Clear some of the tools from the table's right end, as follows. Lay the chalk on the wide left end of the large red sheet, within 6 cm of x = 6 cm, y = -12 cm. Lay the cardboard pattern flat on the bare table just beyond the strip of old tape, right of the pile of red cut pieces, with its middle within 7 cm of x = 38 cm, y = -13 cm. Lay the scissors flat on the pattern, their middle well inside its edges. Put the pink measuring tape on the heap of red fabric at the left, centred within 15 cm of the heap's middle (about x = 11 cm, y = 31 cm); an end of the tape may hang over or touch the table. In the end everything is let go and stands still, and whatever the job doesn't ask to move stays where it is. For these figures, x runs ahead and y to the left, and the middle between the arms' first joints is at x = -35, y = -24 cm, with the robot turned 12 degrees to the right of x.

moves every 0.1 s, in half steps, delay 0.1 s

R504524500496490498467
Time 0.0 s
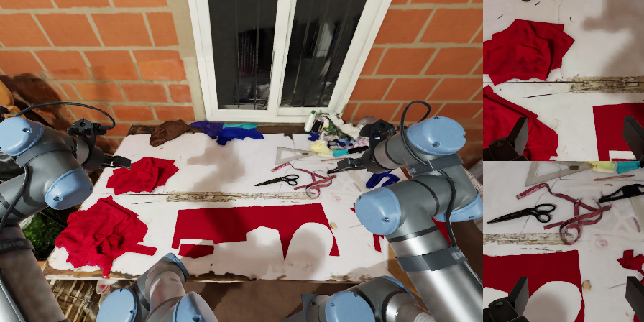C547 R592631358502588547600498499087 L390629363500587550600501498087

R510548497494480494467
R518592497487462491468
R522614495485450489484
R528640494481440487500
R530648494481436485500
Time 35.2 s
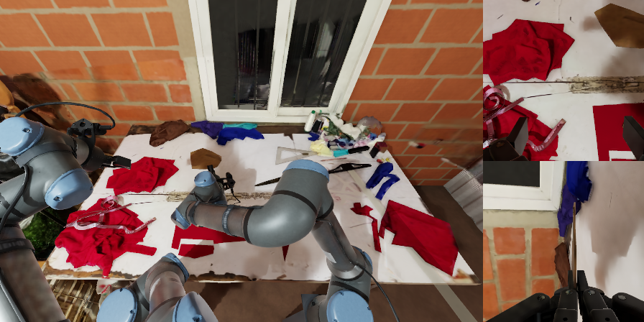C547 R451702424476525594510597477003 L390629363500587550600501498087

R467598484
R487584491
R502560498
R502550498
R500526500
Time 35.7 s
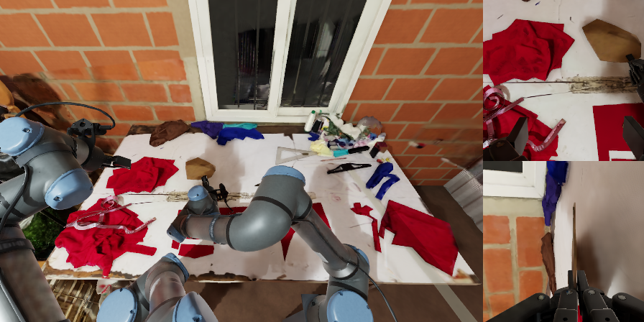C547 R444719421475524594510597477003 L390629363500587550600501498087

R500514500
hold
hold
hold
hold
R500504500496500502521
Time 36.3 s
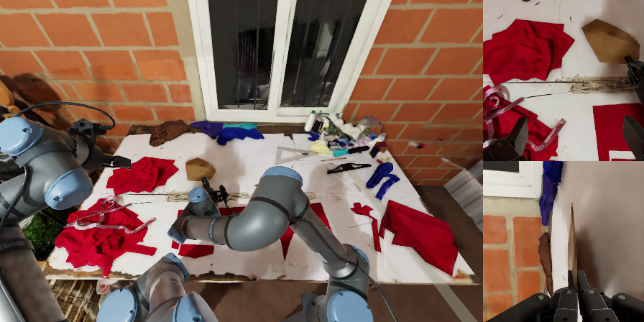C547 R444721421475524594510597477003 L390629363500587550600501498087

R500508498492500504521
R500512498488500503521
R502512500488500501509
R502516502480500497500
R502522502472500494500
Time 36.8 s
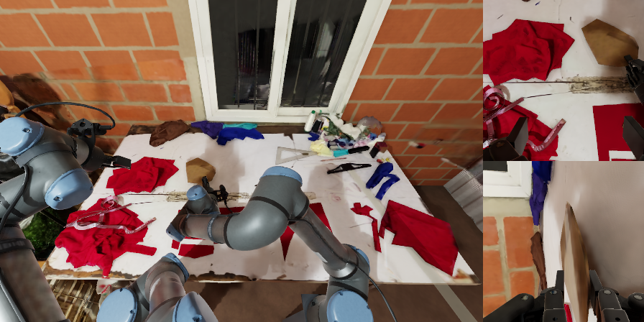C547 R444723420475531592509595470024 L390629363500587550600501498087

R500524502463500490500
R502526500463500490500
R505522490467500492500
R509518479472500494500
R510510465482500495500
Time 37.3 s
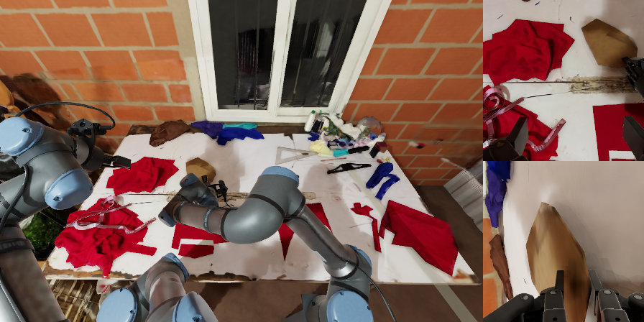C547 R445729419477555580515583447024 L390629363500587550600501498087

R513504457490500497500
R515498451
R513490449498500500500
R511466453
R511442453
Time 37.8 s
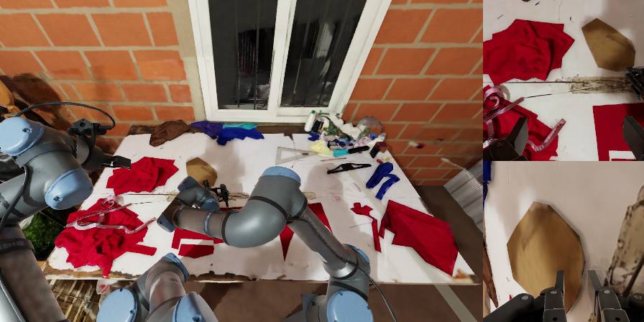C547 R448730409479561576517579441024 L390629363500587550600501498087

R512428461
R508434467
R505460484
R502480492
hold
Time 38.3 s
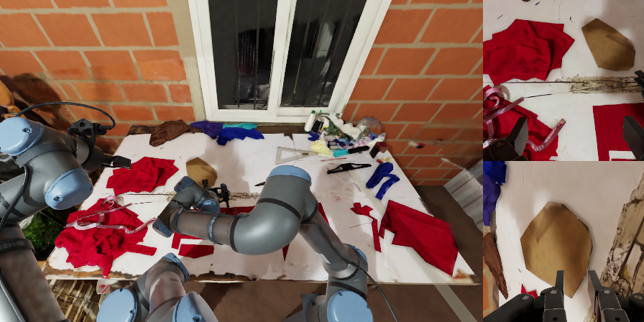C547 R450718402478562576517579441024 L390629363500587550600501498087

hold
hold
hold
hold
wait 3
R519498515500504500500 L502500500500500500464
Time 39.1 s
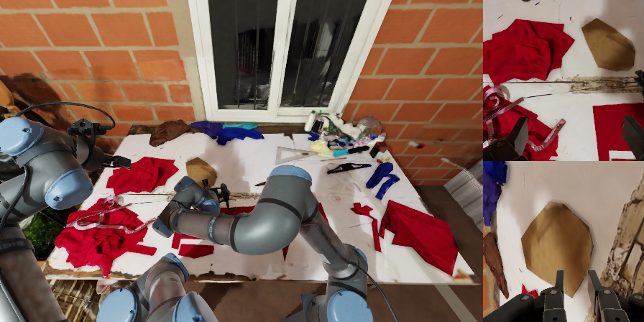C547 R450717402478561576517579441024 L390629363500587550600501498087

R540496528500508500500 L502502502500500500464
R577494551500514500500 L506504502500502500465
R598492562500516500500 L508506504500502500481
R621488575500520500500 L512510505498504500500
R629486574500522500500 L516510507
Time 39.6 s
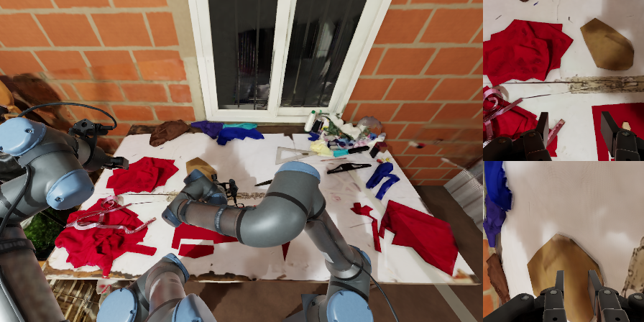C547 R463716411485561577512579440024 L391630364501587550600501497051

R641486572500524500500 L521514509498504502500
R644488568500524500500 L523516509498504502500
R648488561500524500500 L555536521494514504500
R648488557500524500500 L586554533492520504500
R651488549500524500500 L621572545490526507500
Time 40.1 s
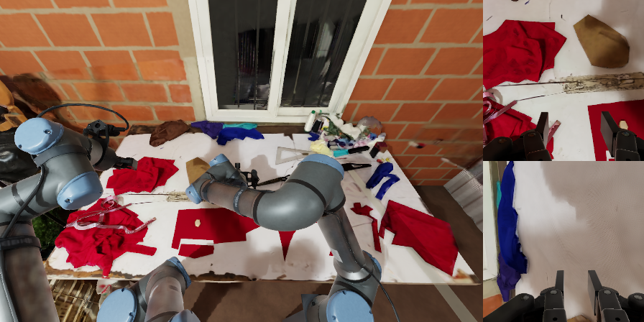C547 R495713426499561579500579439024 L399634367502588548600503491051

R653488545500524500500 L625574547490526507500
R654488535500524500500 L631578548488528507500
R654486531500524500500 L631578548488530507500
R656488523500524500500 L633580550488530509500
R658488521500524500500 L631580550490530509500
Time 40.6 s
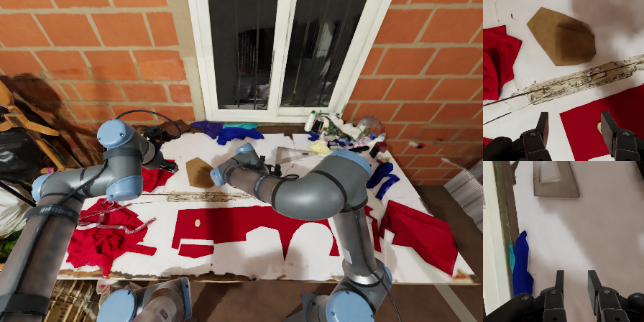C547 R529710435514561578489579440024 L428651378507592539595507469051

R659490511500524500500 L631578550490528509500
R659488507500524500500 L631574550490528507500
R658488497500524500500 L631574550488528509500
R658488495500524500500 L631576550488530509500
R657490485500524500500 L631576550490530509500
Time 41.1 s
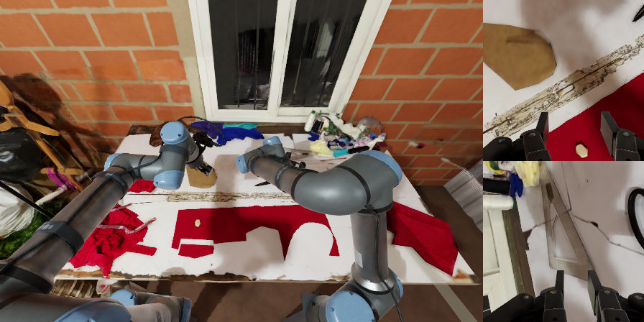C547 R565708437529561573478579443024 L458669389508595530585509448051

R657490481500524500500 L631576550490530507500
R657490471500524500500 L631576550490528507500
R654488467500524500500 L631576550490528509500
R652490459500524500500 L631576550490528509500
R651490453500526500500 L631576550490530509500
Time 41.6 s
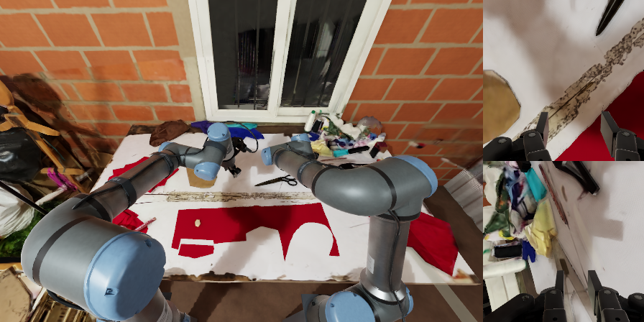C547 R604705430543561566466579449024 L491688401508598520568509428051

R649490445500526500500 L629578550488530507500
R647488441500526500500 L629578550488530509500
R642490433500524500500 L631578550488528509500
R642492427500524500500 L631578548490528509500
R630492424500524500500 L631580548490528507500
